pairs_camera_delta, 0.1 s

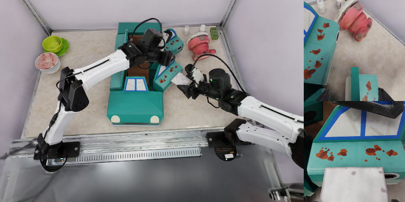R 149 -89 784, -66 -34 67, 66 -68 31, 69. L 77 -217 808, 62 -18 76, 74 47 -49, 61. Camera 829, 0 -42 -91

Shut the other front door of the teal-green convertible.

R: grip=-12 | L: position x=+0 y=+0 z=+0 grip=-1
